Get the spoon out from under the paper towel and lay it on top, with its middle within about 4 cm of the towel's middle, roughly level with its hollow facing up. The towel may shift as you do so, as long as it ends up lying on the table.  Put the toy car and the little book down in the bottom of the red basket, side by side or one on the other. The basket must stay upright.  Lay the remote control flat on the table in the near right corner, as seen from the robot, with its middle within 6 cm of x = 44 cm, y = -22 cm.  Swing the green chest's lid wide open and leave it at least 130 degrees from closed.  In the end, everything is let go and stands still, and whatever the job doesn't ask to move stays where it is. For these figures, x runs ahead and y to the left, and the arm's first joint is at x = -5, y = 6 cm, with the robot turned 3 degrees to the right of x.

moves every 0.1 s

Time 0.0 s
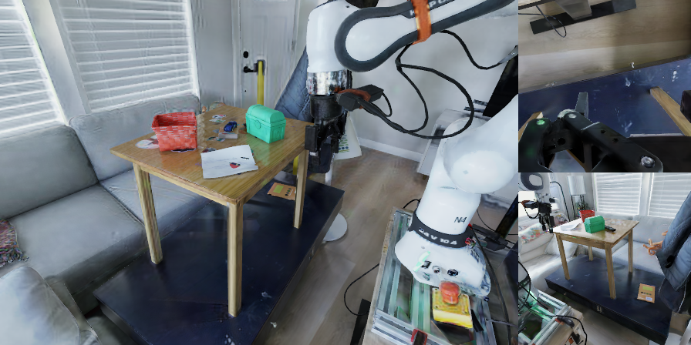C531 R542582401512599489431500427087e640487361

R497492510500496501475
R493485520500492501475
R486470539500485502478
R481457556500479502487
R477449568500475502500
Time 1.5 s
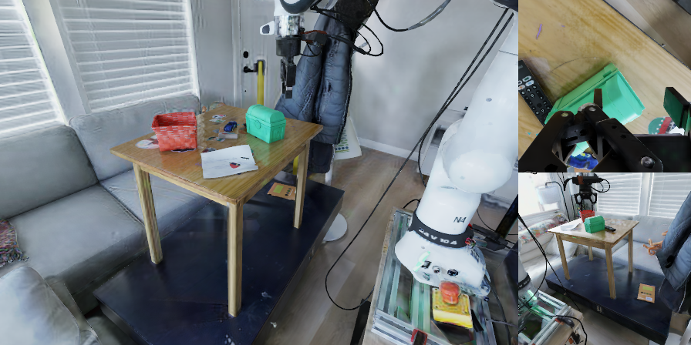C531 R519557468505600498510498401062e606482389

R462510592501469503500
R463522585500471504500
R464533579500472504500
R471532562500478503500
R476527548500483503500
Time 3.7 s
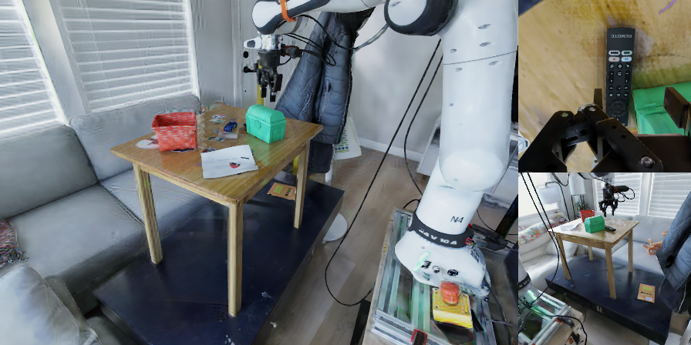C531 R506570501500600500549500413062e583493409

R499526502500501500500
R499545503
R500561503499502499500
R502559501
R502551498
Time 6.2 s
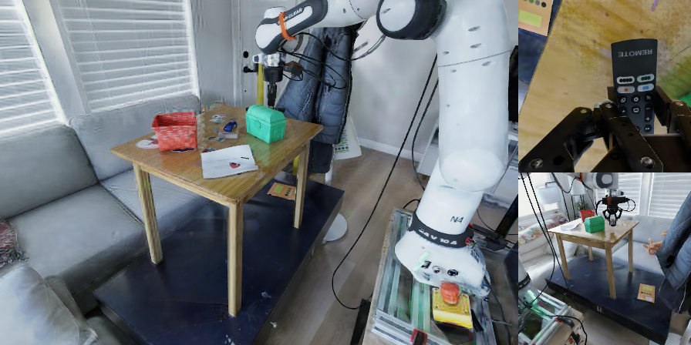C531 R511583506499600501486501401038e582494411

R527495482499550499490
R528496482499550499490
R545499481499538500490
R562503480500527500490
R569508479500516500490
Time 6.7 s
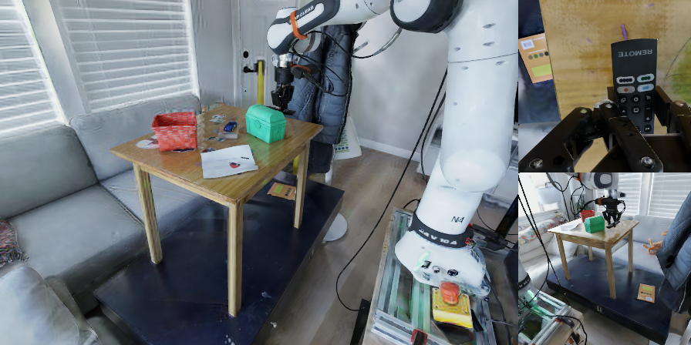C531 R523584504500600499441499419038e587490407

R570511478501509499490
R551516479501504499490
R532522482
R517521485
R510518490
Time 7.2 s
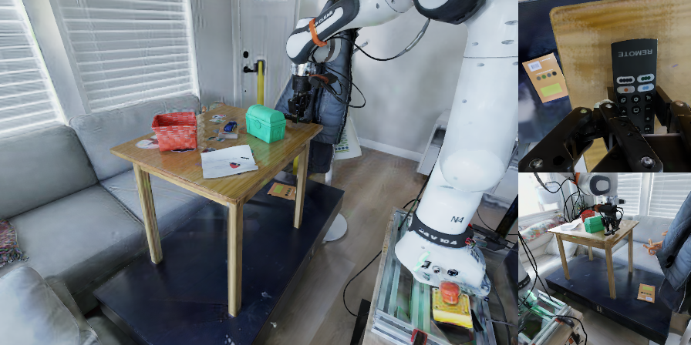C531 R537591500499600499436498423038e595486403

R507510492
R505504494
R504500495
R504499496
R504499495
R504499495
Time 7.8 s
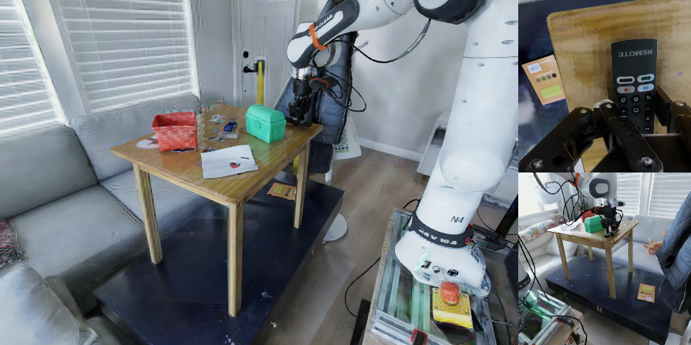C531 R538593500499600499436499423038e595486403

R503498495
R502498496
R502497496
R501498498
hold
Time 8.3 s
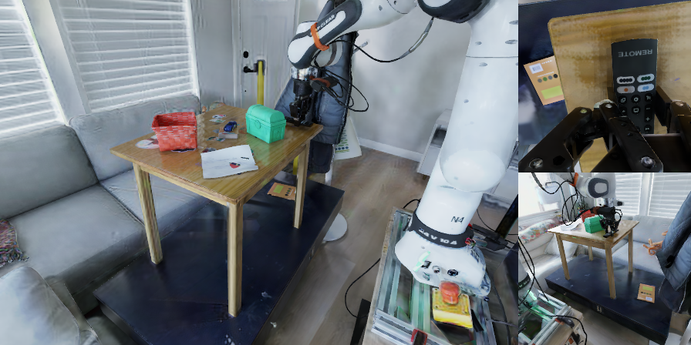C531 R538593499500600500438500422038e596486402

hold
hold
hold
hold
R500500501500501500518
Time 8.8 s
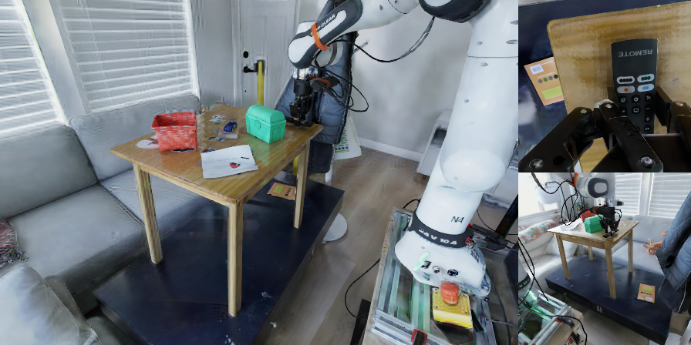C531 R538593499500600500437500422038e597486402

R500500501500500500518
R500493501500500500518
R500487501500500500511
R497472498
R493459496
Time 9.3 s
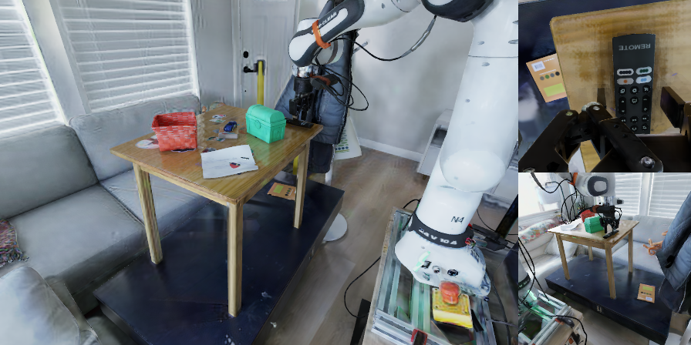C531 R538589499499600501437501423056e598485401

R481445485
R471436476
R466439472498506498532
R466446471498511498532
R460465468497516498528
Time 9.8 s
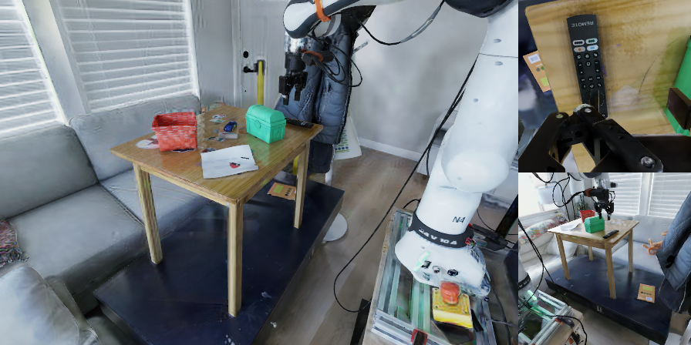C531 R526569491498600502432500427072e600483396

R454482465497519498520
R447494461497514497511
R442500458497508497500
R451502467497504497500
R462503477497502497500
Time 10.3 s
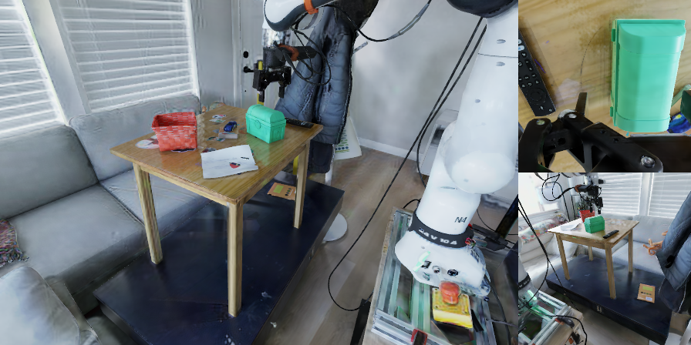C531 R507565476497600502423499437087e597484394

R479503490497501497500
R491502498497501497500
R498501501497501497500
R499500501497501497500
R500500501497500497500
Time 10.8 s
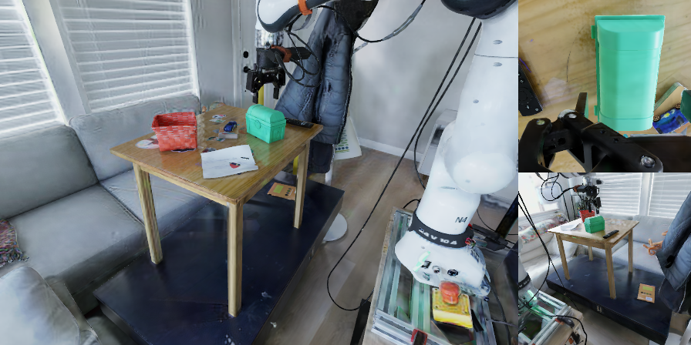C531 R503565474498600502422500438087e595484395

R500501501497500497500
R499501501497500498500
R498502502
R498501502
hold
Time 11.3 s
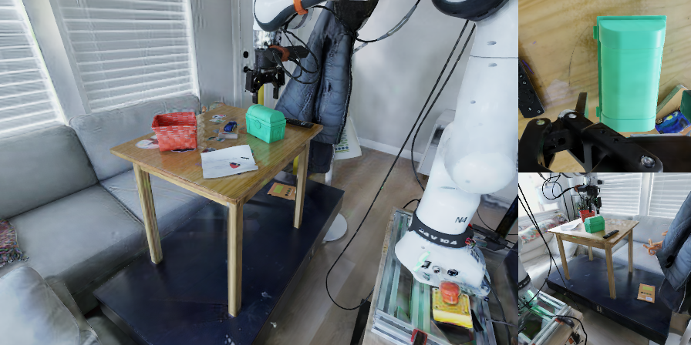C531 R503566475501600500422501438087e593485396

hold
R500499498
R501499498
R501500498
R501500498
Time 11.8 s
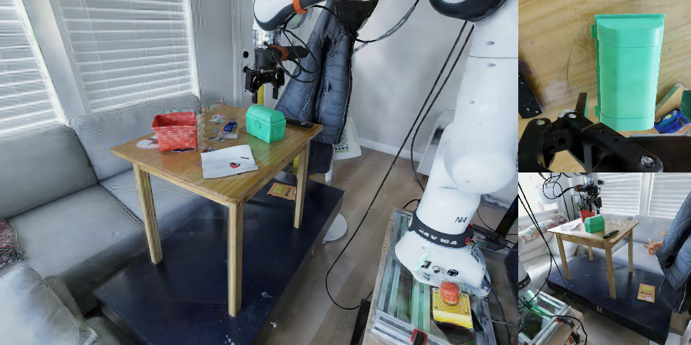C531 R503566475500600499421500438087e592485396

R501500498
R502500498
R503512496
R504524493501499500500
R504533493
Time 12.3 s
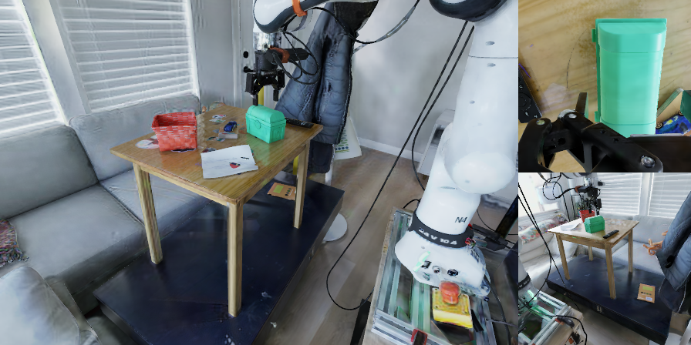C531 R503569474501600498422500438087e592485396

R501537495
R500533497
R498528499503500502500
R497519500503500502500
R496512501503500502500
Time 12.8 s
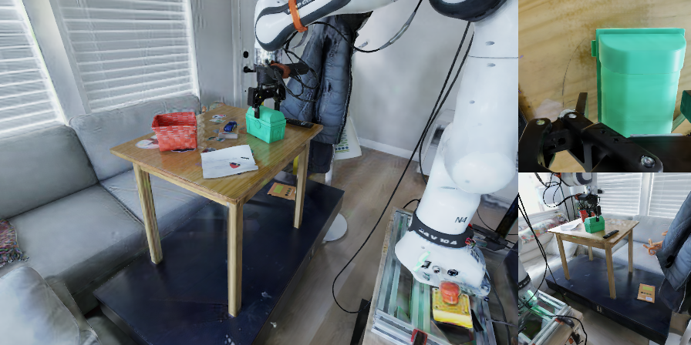C531 R505578473501600498422500437087e592485396

R496507501
R496504501
R496504501
R496504501
R497503500
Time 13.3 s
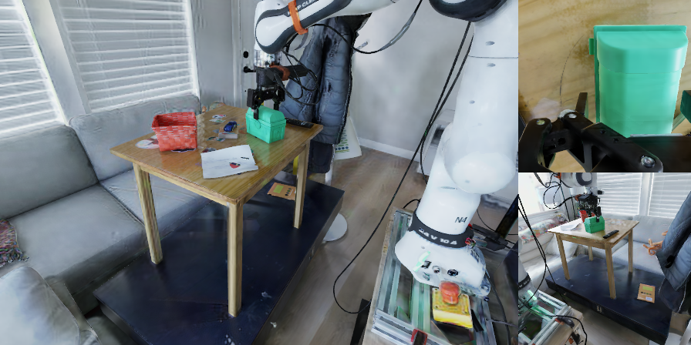C531 R504579473500600500422500437087e592485396

R499502500
hold
hold
R502498500
R502498500
R502498500
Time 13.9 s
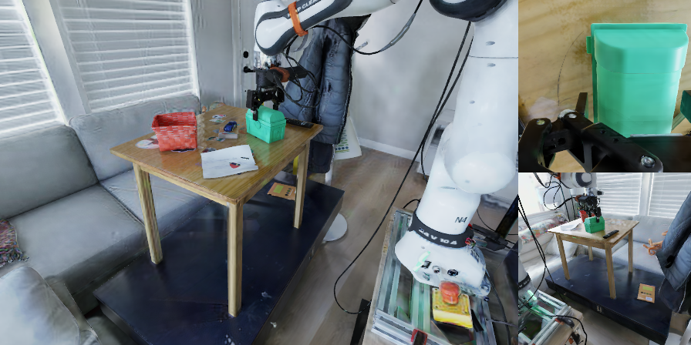C531 R503580473499600500422500437087e592485396

R502498500
hold
hold
hold
hold
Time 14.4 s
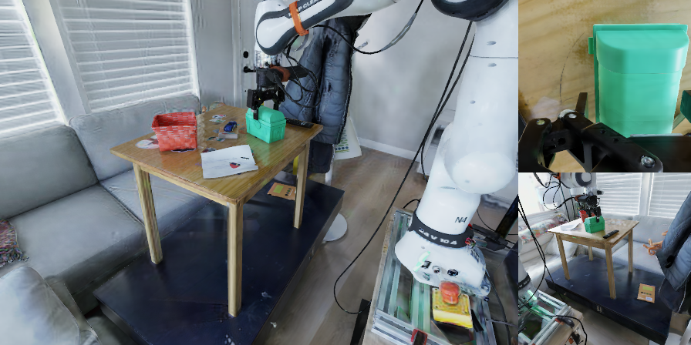C531 R504579473500600501422500437087e593485396

R500500499499500500460
R500500499499500500460
R500500499499500500460
R500500499499500500460
R500497499495500505460
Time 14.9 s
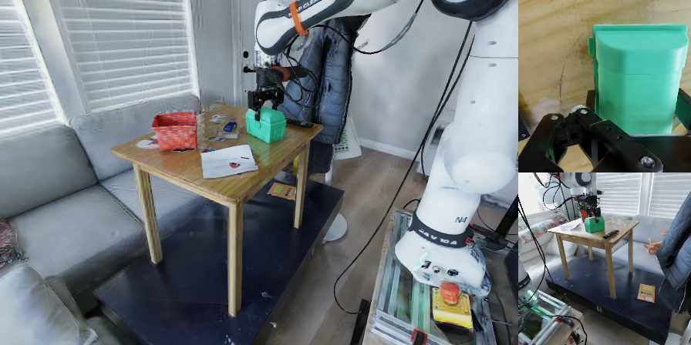C531 R504579473500600501422500438073e593485396

R500494499491500511460
R501490500484499519460
R503488503480499525490
R505487505478498528490
R506487505478498529490
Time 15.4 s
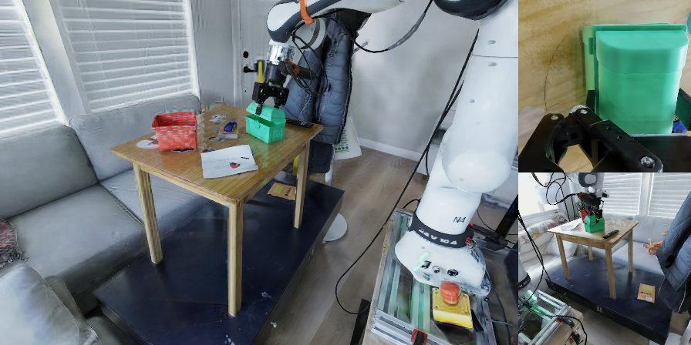C531 R504576473476595481425470442073e596485397

R505487504478498529490
R504487503478498529490
R503488504478498530490
R502489507479498530490
R501492510479498530490
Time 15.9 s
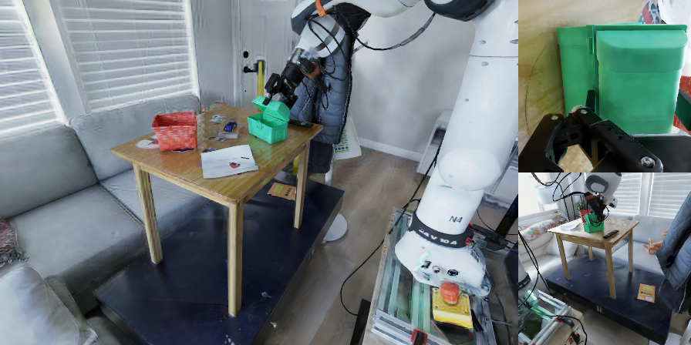C531 R507572472446572457442431457073e598486402

R501493513479498530490
R500494514483499526490
R498495516486499523490
R496497515492499515490
R494498513496499510490
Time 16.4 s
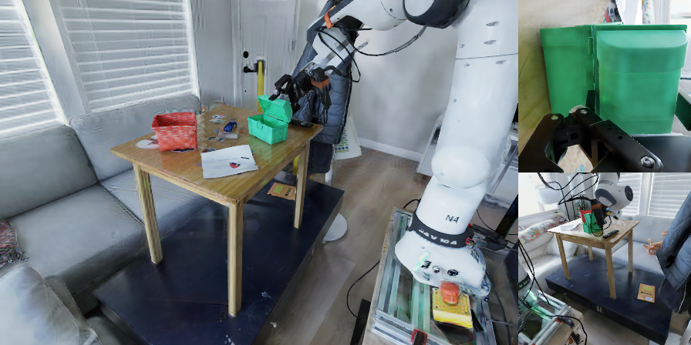C531 R509570473430545444463411474073e596489410

R494499513500499505490
R494499512501499504490
R494499512501499504490
R495499511501499504490
R495499510500499503490
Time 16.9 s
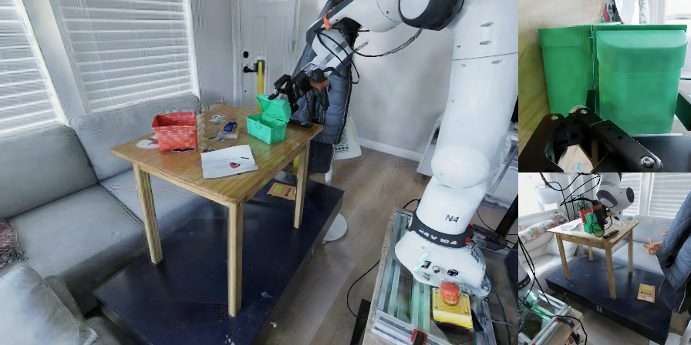C531 R508570474430544444465410473073e595490411

R498499508
R500498506
R501498503
hold
R501499499
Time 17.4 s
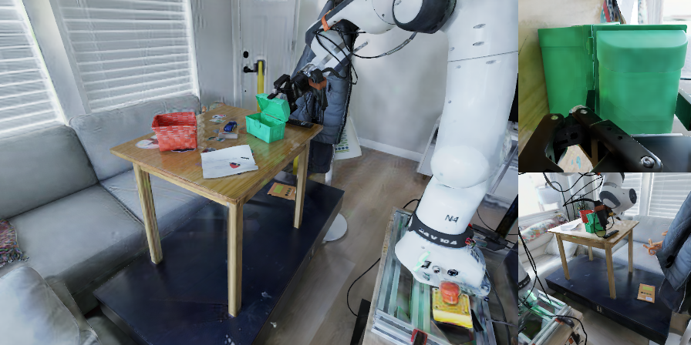C531 R508570477430542443467409473073e593491414

R500499498
R500499498
R500499498
R500499498
R500499498
R500499498
R500499498
R501499498500501500514
R501499498500501500514
R501499498500501500514
R502499499500501500508
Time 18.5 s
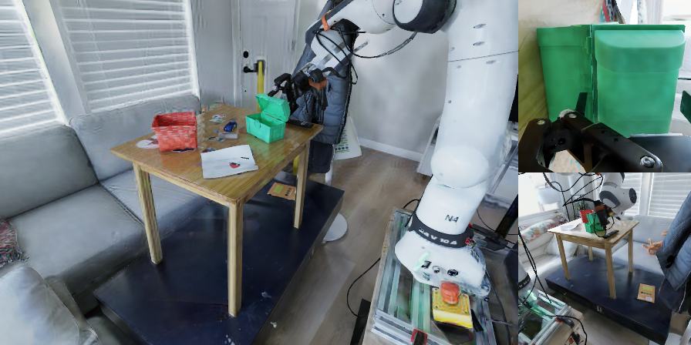C531 R508570477429542443467409473087e594491413

R504497501505501494500
R507494503509501489500
R508494505513501483500
R508493505515501480500
R505492504518501477500
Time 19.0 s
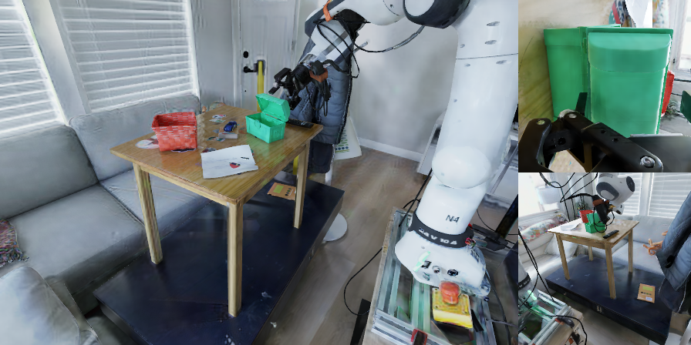C531 R510567477435556448457417464087e596488408

R503494504520501475500
R502494504523501471500
R500492505526501468500
R498493505523502472500
R496493507520502477500
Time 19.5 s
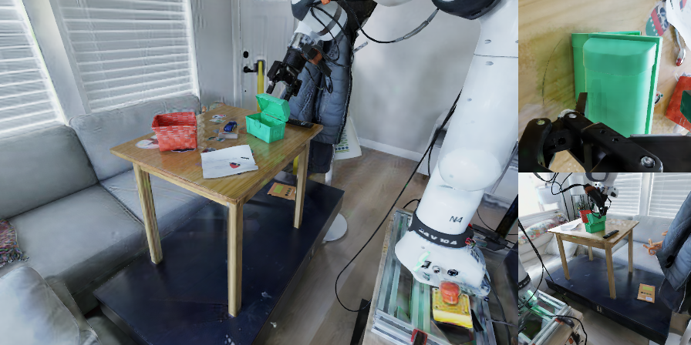C531 R511564476460585466434447446087e600484399

R497497508519502478500
R498500510520502477500
R496501510522502475500
R493500509524501475500
R493507509521501479500
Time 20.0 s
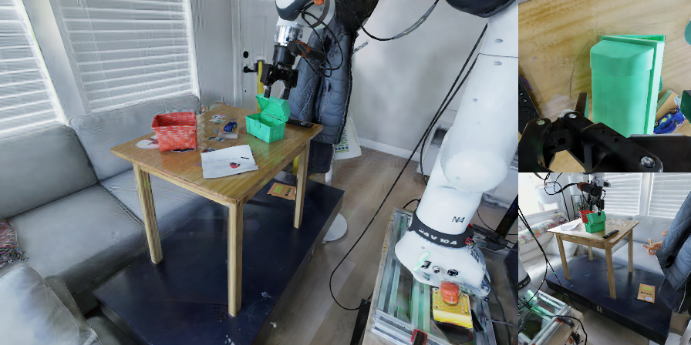C531 R511564475487598487424481438087e600484395

R494514510518501483500
R506515520513501489500
R516515528509501493500
R522511533506501496500
R525506535505501497500
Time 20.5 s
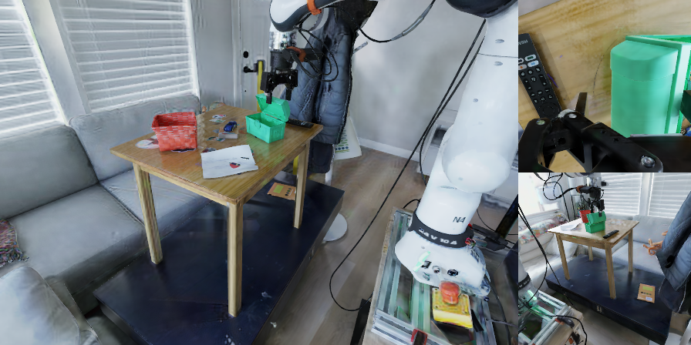C531 R516567479499600497422497438087e599484395

R517503528505500498500
R509502521504498499500
R501502514504498499500
R498502511504497499500
R498502510504498499500
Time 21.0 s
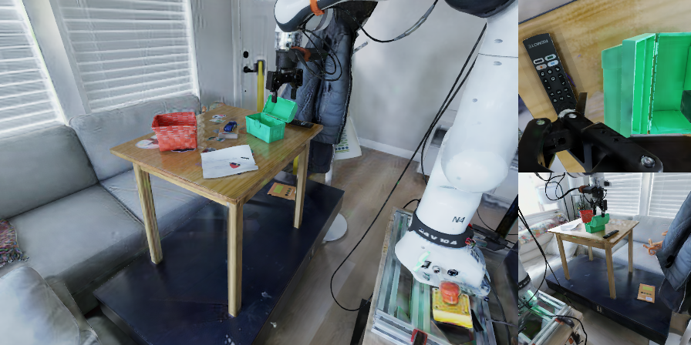C531 R519568483499600497421498439087e599484395

R498502510504498499500
R498503508503498499500
R498503506
R498503504
R498502502
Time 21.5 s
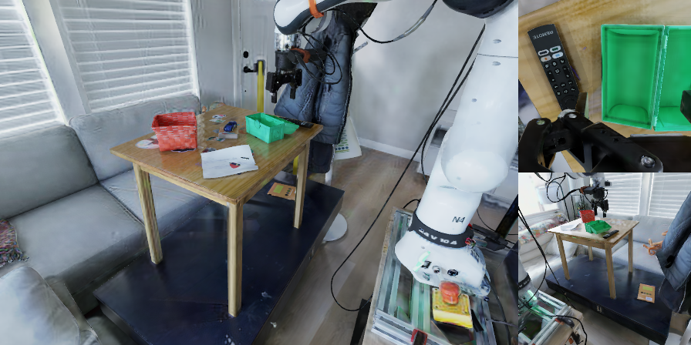C531 R519568485500600500422500437087e599484396

hold
R499498500
R499498500
R499498501
R500498501
R500498501
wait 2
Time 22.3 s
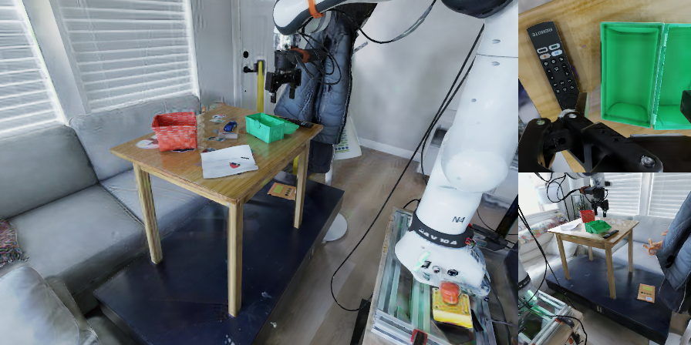C531 R519568485500600501422500437087e598484396

hold
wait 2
R491502497501505500471
R481503495502510500471
R462506491505521501474
R445509489507529501484
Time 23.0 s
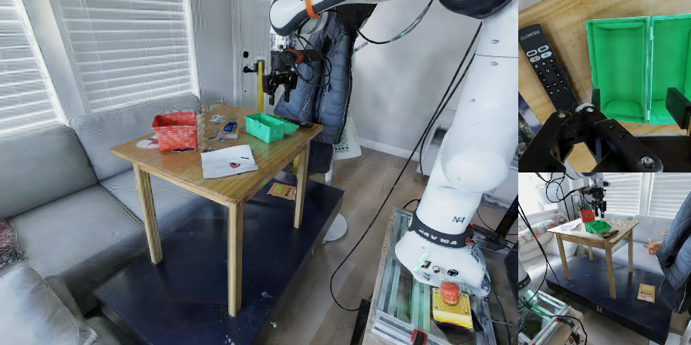C531 R514569484499600502416501446061e596485396

R432512487509535502493
R424513486510538502500
R422514487510540502500
R422513488510541502500
R428512491510538502500
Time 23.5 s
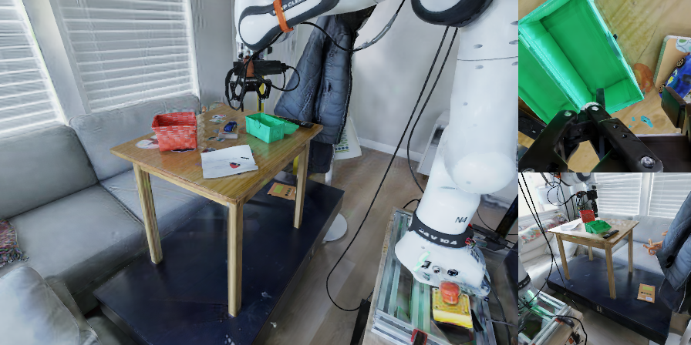C531 R488573477501599513401503490058e584489398

R434510494509535502500
R450507497507527502500
R465504499505520501500
R482501500503513500500
R493498501502508499500
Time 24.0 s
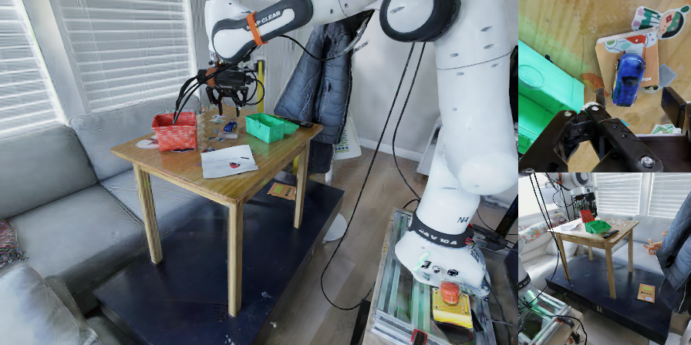C531 R471577475502598520401499516058e572496400

R499496500501505498500
R502496499500504498500
R502497498500503498500
R502498498
R501499498
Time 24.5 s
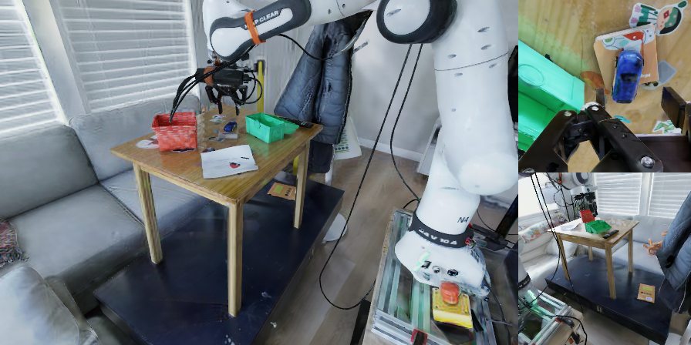C531 R471576476504598520402500519058e571496400

R500500498
hold
hold
hold
hold
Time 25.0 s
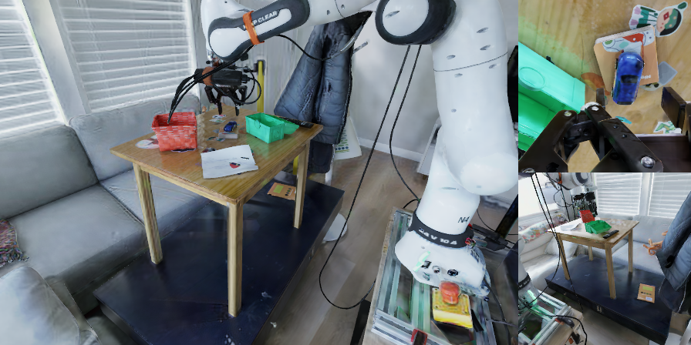C531 R471576475505598520402501520058e570497400

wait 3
R500511504500505501500
R500523508500510501500
R500533510500509501500
R499538511500506501500
R497534509500503502500
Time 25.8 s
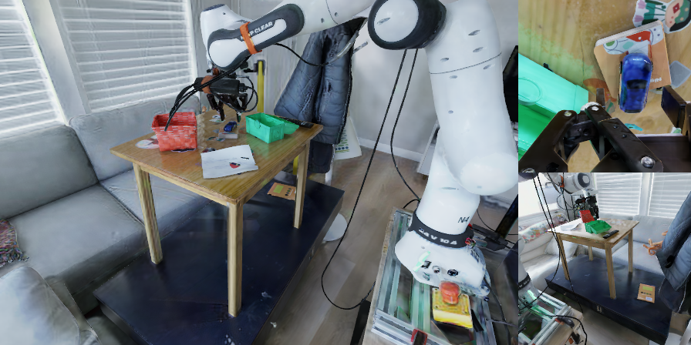C531 R472584478509598520404503528058e568499401

R497528507
R497518504500501503482
R498510502500500504482
R498504501500500504460
R499502501500500504460
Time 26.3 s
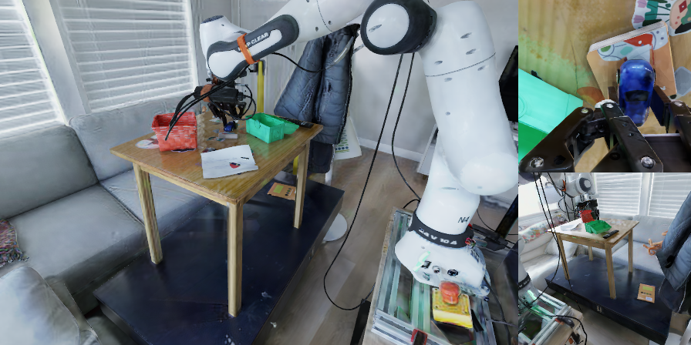C531 R472589479509597520404503529033e566501402

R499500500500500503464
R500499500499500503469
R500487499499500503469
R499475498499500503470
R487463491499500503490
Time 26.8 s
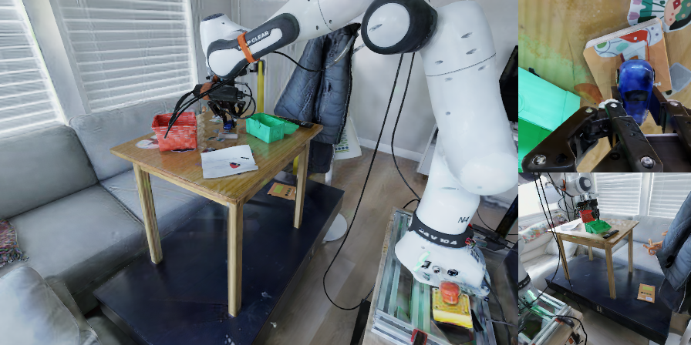C531 R471586480508597521404501529031e565501402

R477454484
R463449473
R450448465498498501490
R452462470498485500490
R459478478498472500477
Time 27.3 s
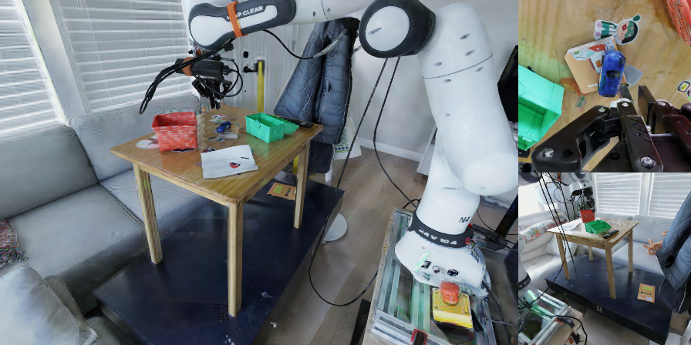C531 R458568470504597523402499522010e563502400

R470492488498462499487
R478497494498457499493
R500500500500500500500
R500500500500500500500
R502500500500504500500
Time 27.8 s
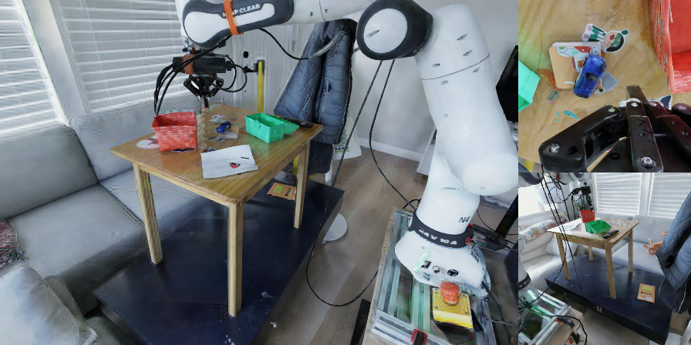C531 R454566468500597523400501498000e562503400

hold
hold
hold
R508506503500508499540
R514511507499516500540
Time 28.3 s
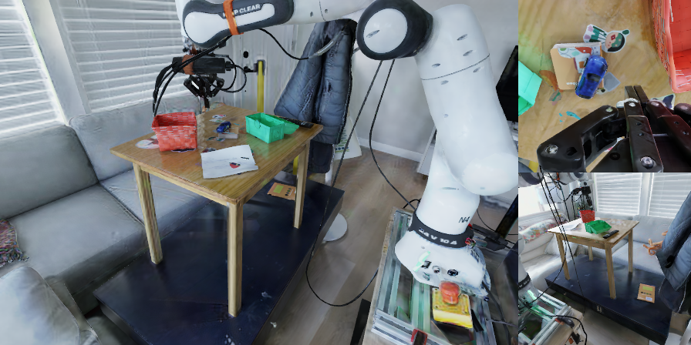C531 R454567468501597523400501502008e562504400

R523520514499527500540
R531527519498535500540
R530526517498532500537
R524522513498526501528
R514514504497516502519
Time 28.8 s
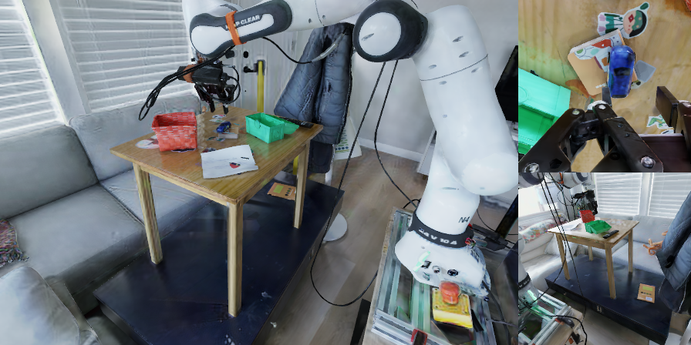C531 R464574475510597522407501537052e562504402

R507507498497509502510
R502504495497504502500
R501502495497502502500
R501502495497501502500
R501502495497501502500
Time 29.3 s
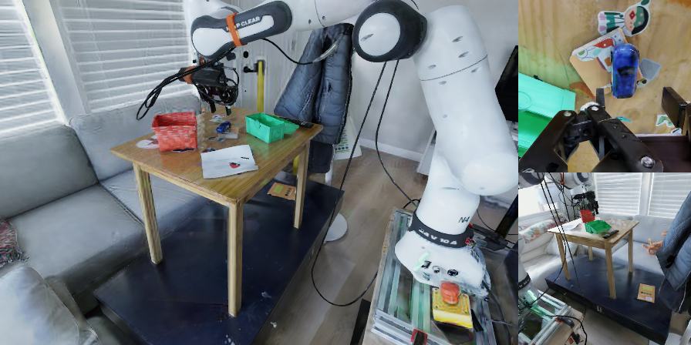C531 R464575475510597521409501542058e562504402

R501502495497501502500
R502501497
R501499498
R501498499
R500498500
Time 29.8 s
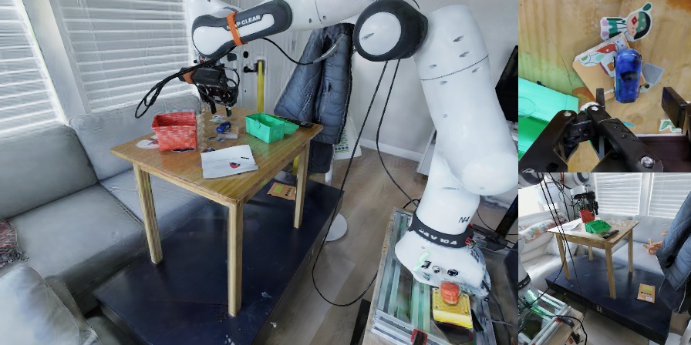C531 R465576474510598518410501543058e562504402

hold
hold
hold
hold
hold
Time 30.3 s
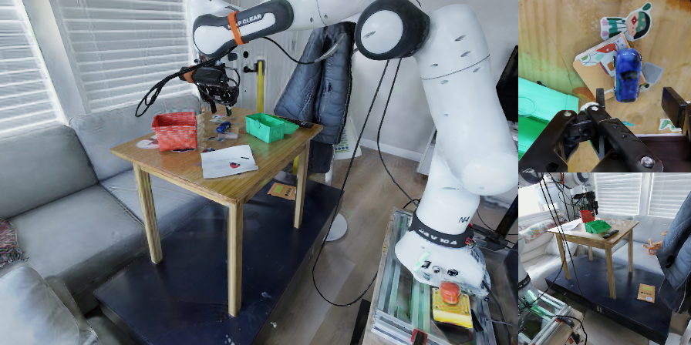C531 R465575474509598518410500543058e563503402

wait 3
R500512503500498499500
R500525505500497500500
R501534507
R502538508
R502533507
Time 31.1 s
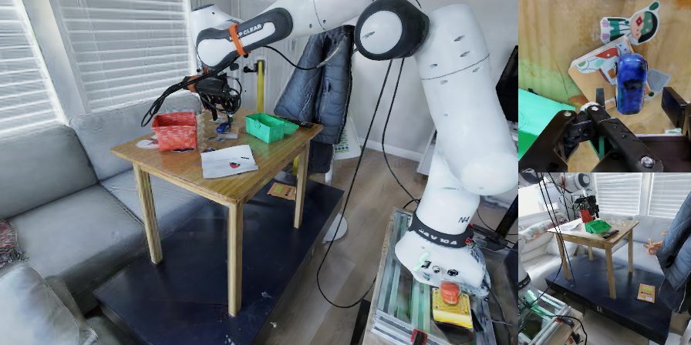C531 R466584476508598518409500542058e563503402

R501528506
R499518504500498499482
R498510503500498499482
R497505502501499499460
R496502502501499499460
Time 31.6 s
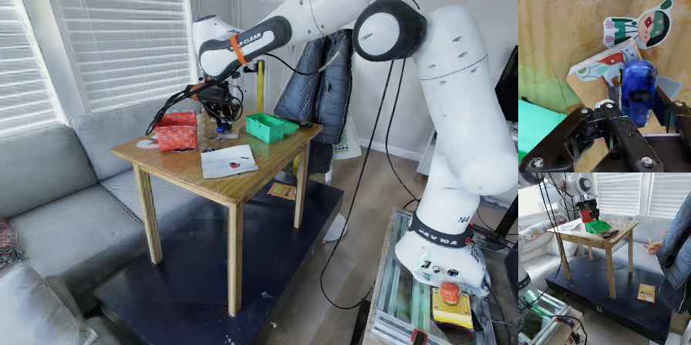C531 R466589477509598518409500541034e562504403

R496501502501499499463
R496500502501499499470
R496488501501499499470
R495475501501499499470
R489466497501489499490
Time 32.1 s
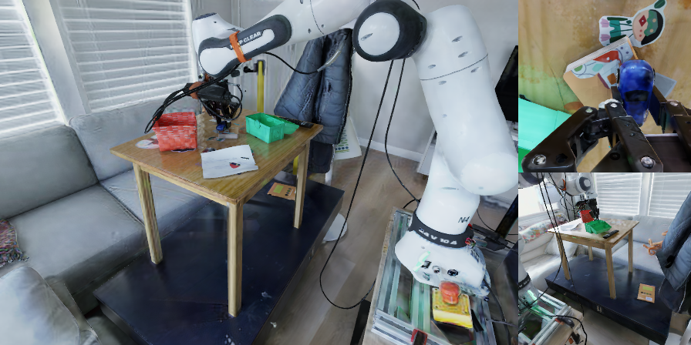C531 R465586477507598519408499540030e562504403

R486461492500480498490
R481458486500469498490
R478456483500462497490
R478458484501458497490
R480460486501456496490
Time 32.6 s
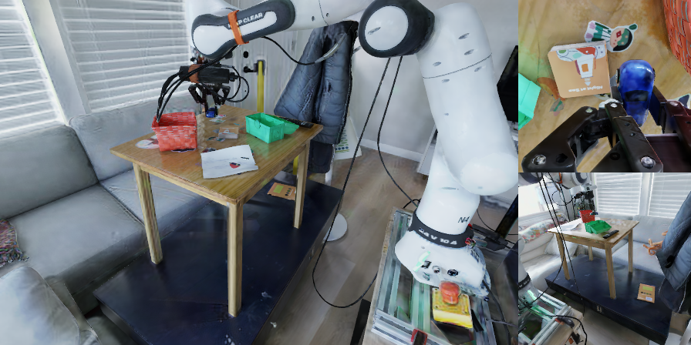C531 R455573471497598520400497500030e563503401

R475466484501460496490
R468470481501465496490
R465480480501463496490
R462490481501460497490
R459499482501457497490
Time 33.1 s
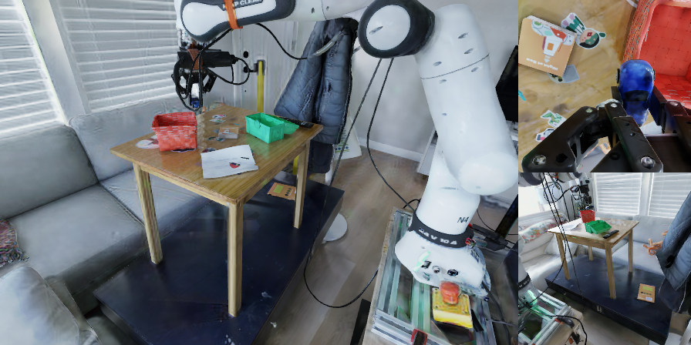C531 R444563462488598518412499452030e561504401

R456503482501456497490
R455505482501457498490
R456506482500459498490
R466517488499470498490
R475527494499481498490
